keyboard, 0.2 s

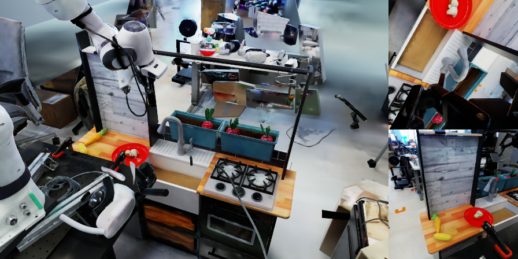R -178 574 1028, 4 94 33, -26 -31 91, 88. Camera 927, 0 58 82, 100 0 0

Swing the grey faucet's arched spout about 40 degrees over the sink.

> d16 f29 w12 i2 e4 j1
